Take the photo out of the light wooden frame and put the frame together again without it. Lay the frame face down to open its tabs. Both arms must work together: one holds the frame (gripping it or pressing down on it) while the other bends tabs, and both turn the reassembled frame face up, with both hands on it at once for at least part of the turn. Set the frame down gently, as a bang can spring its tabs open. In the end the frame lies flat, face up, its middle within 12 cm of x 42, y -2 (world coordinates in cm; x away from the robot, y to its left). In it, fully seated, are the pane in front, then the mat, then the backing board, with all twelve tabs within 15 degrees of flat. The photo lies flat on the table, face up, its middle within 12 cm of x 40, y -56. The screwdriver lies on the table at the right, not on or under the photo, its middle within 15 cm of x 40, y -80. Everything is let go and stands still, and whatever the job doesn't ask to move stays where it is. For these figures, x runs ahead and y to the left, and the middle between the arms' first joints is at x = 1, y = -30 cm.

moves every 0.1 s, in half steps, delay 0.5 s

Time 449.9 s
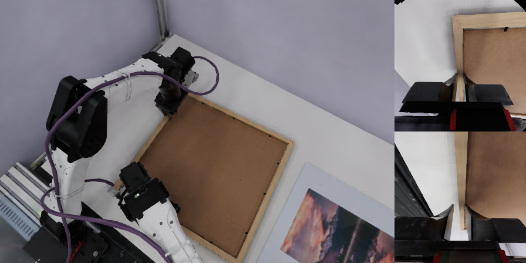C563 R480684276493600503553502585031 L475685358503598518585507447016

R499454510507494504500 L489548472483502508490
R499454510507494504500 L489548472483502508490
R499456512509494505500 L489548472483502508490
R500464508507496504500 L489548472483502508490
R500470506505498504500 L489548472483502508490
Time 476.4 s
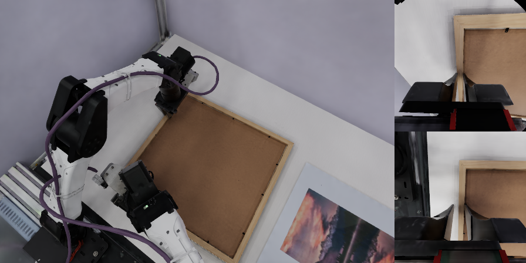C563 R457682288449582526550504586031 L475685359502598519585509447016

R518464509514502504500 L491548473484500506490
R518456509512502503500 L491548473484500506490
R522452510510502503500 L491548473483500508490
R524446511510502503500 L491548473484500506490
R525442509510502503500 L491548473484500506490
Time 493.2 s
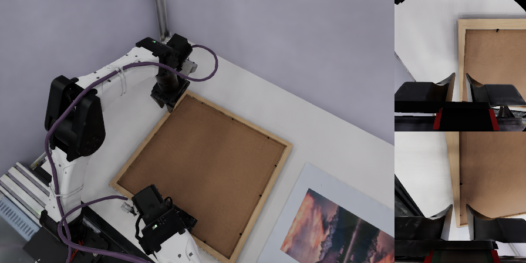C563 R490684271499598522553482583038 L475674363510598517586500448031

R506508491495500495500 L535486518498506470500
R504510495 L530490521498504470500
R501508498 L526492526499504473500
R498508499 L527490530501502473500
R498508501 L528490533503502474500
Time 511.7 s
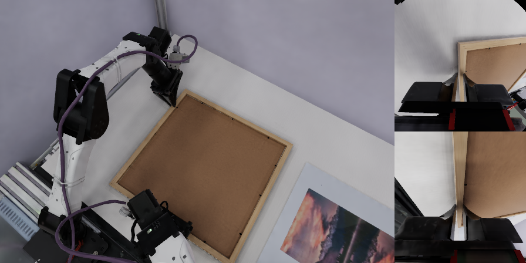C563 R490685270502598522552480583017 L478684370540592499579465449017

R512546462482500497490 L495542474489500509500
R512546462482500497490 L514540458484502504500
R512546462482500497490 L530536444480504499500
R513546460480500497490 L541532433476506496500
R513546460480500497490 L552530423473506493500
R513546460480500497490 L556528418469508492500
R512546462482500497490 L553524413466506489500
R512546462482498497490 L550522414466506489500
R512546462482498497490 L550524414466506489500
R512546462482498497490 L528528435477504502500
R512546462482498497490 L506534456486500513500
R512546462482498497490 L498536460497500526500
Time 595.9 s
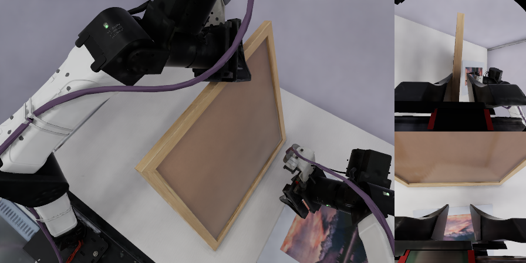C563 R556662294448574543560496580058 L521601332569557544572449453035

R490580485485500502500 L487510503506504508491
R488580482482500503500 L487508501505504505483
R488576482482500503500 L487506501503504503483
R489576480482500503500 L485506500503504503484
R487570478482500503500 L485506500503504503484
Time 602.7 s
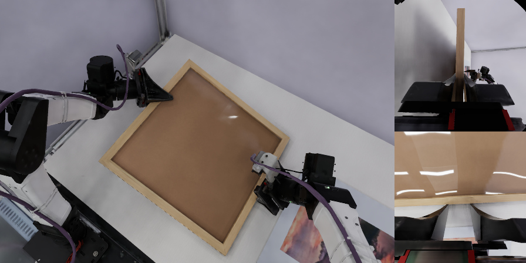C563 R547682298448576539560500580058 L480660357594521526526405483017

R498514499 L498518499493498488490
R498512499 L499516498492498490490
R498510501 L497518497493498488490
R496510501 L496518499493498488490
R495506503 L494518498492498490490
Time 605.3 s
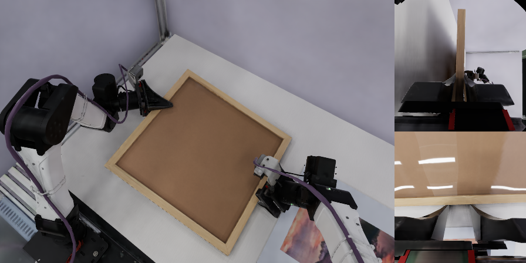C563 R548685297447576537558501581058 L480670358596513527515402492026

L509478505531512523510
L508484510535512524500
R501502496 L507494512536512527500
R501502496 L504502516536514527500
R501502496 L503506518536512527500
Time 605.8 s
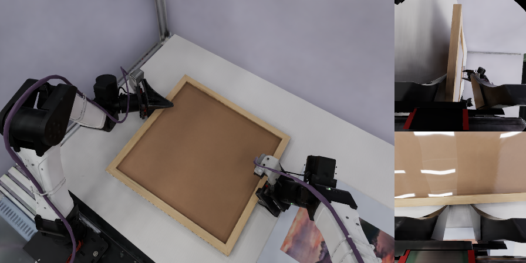C563 R548685298447575538559501581058 L479673356595519524521402497070

R503500497 L502510517535512524500
R501502496 L502512515533512522500
R501502496 L502512515530512521500
R503502497 L503508518528510518500
R503502497 L503506519527508516500
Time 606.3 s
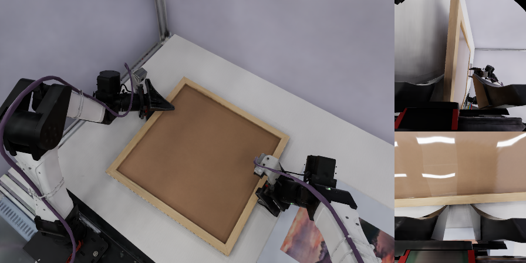C563 R548685298446575538559501581058 L479677356593530520533406488070

R503500497 L499508520525506515500
L492508523525504515500
L486508527523502515500
L481510530523502515500
L481508532523500515500
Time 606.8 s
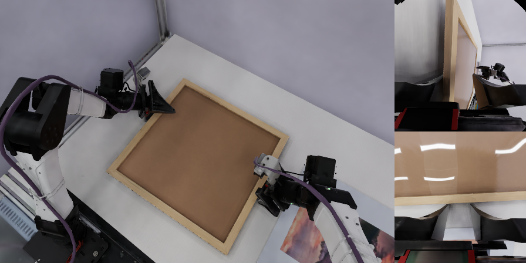C563 R548685297446575538558501581058 L478679356592535517539410480070

R503498503 L476510535521500514500
R503500503 L471508538521500514500
R503500503 L466508540520498512500
R503500503 L464508542520498512500
R503500503 L465508538518500509500
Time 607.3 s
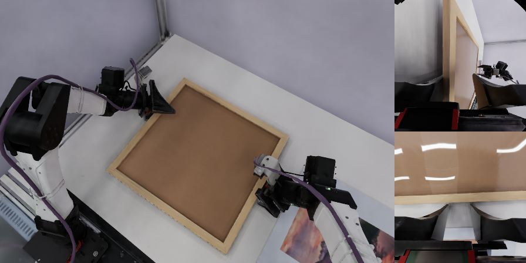C563 R547685297446576537558502581058 L478679357592537516540411477070

L473508532516502509500
L475508530516502509500
L476508529516502511500
L474508528518502511500
L471506529519500514500
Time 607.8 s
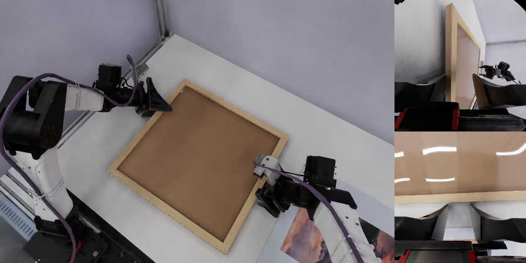C563 R548685297446576537559502581058 L474680360591539518542413475070

L471504529521500516500
L474502526519502515500
L479502523517502513500
L480502521515500512500
L484502521516500511500
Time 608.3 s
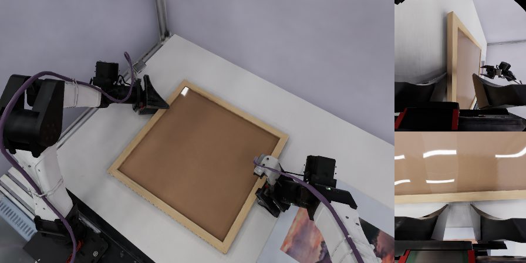C563 R548685297447576537559501581058 L472680362590540518543414474070

L488504515514500510500
L490502514512502508500
L490502514512502508500
L491502512512502508500
L494502509509502506500
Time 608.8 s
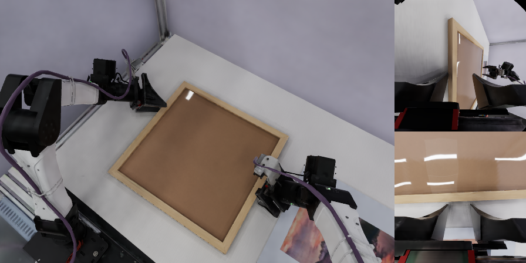C563 R548685297447576537559502581058 L470680364589542519546416472070

L497502503505502504500
hold
hold
hold
R497500503500496500500 L501486498
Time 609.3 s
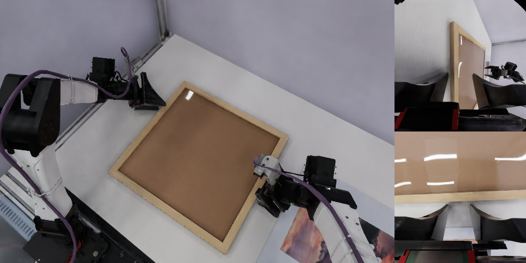C563 R548685297447576537559502581058 L469680365588543521548418467070

R492500506500494500500 L501472498
R485500508500494500500 L501448496
R478500504 L502422494
R467502506 L504396493
R462502510 L505380491
R458502516 L506380479
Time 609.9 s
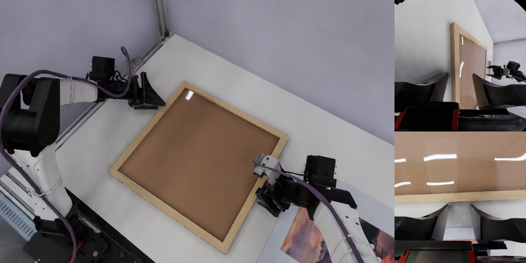C563 R548685298447576538558500581058 L469680365588544520548419467070

R451500520 L505390466
R454500516 L506416464
R452500518 L509418461
R453500520 L509416459
R457500521 L511420459
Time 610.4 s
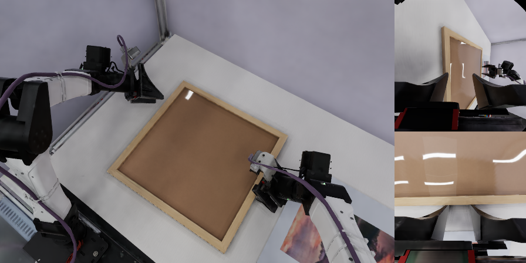C563 R545685301447576537556499583058 L469664365587544522549420465070

R452500522 L511410459
R454500523 L511414459
R457500521 L513422460
R462500519 L514438464494500498500
R460500516 L516458471494500498500
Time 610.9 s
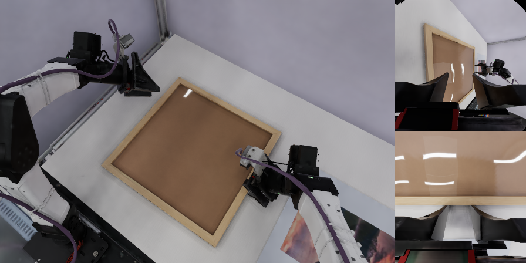C563 R539685305447577536556499583058 L468650360587544522549420466070

R460500516 L516474479492500498500
R458500518 L515484483493502496500
R463502515 L514484487495502496500
R466502511 L513484489
R468502510 L515482490
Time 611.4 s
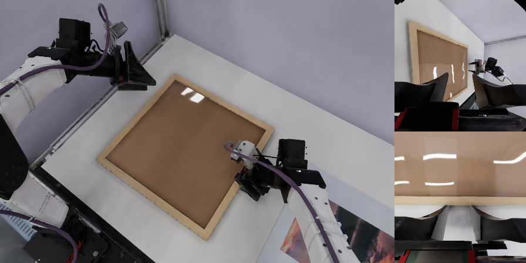C563 R535685308447577536556500583058 L467640356587544523550421465070

R468502512 L513484491
R468502510 L510486492
R468502510 L505488495
R469502508 L501490498
R473502507 L501494498
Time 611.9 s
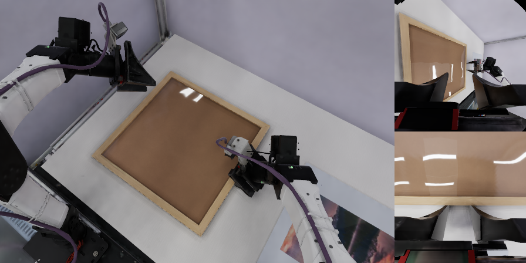C563 R531685311447577536556500583058 L468639355587545522550420467070

R476502504
R479502501
R480502499
R480502499
R482502499
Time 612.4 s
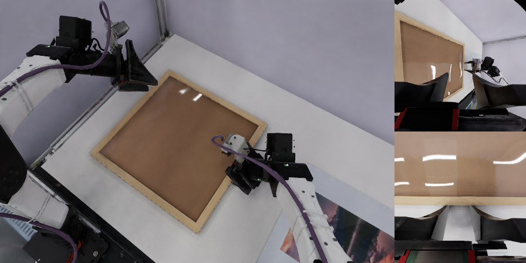C563 R529685312447577537556499583058 L469638354587544522549420467070

R482502499
R484502500
R488502499
R494502498
hold
hold
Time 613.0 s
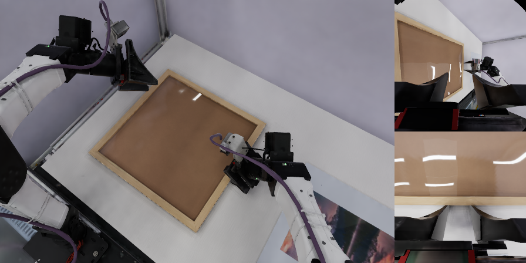C563 R528685313447577537557500582058 L469637354587544521549419467070

hold
R508500492
R516496486
R527488478
R537478471
R545454463
R550432454
R557394443
R556356441
R542372451
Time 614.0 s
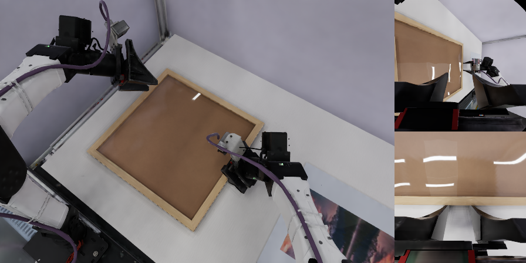C563 R527685313446576537556500583058 L469637354587544521549419467070

R537358450506498500500
R536354444504498499500
R539344432
R536368444
R535366439507498498500
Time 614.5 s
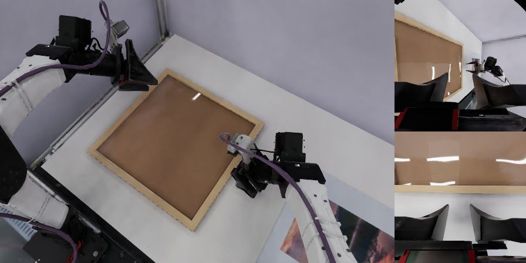C563 R533674307446577535557503582058 L469637354587544521549419467070

R530384438
R528388437
R524408449
R520430456
R516452463
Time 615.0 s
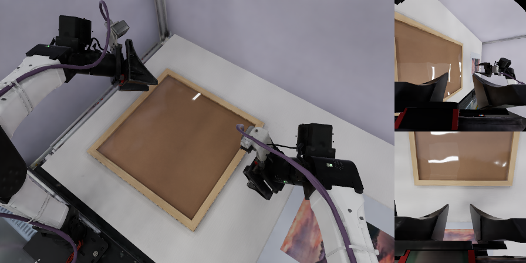C563 R536655302446576536557502582058 L469637354587544521549419467070

R517460469
R517460476
R518460478
R515462481506500500500
R509468488
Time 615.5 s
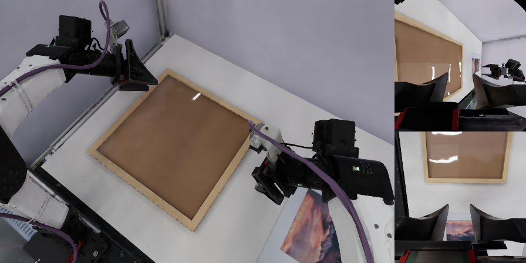C563 R538646297445576534556503583058 L469637354587544521549419467070

R504484495
hold
R498508501
R499510502
R499508502
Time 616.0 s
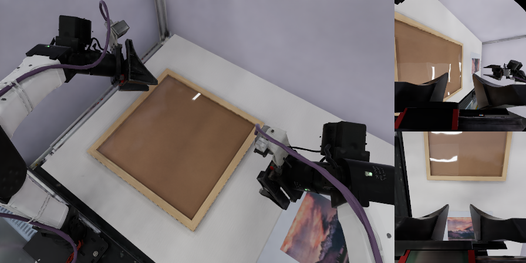C563 R540640294446576536556501583058 L469637354587544521549419467070

R499508502
R499508502
R499508502
R499508502
R499508502
R499508502
R499508502
R499508502
R499508502
R499508502
R501508502
R501508502
R499506502
R499504502
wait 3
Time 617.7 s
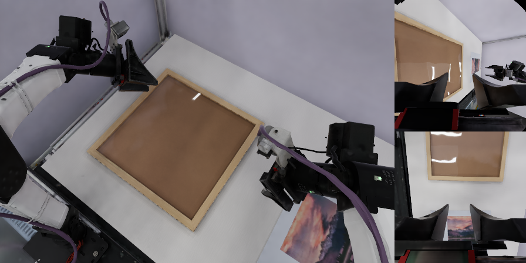C563 R540640294445576536556501583058 L469637354587544521549419467070

hold
hold
hold
hold
hold
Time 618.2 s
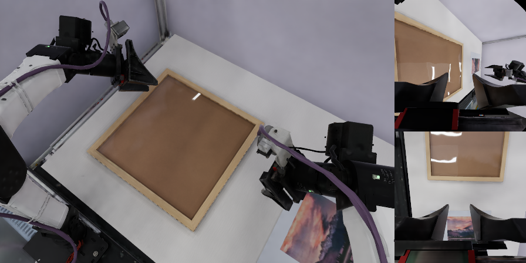C563 R540640294445576536556501583058 L469637354587544521549419467070

done
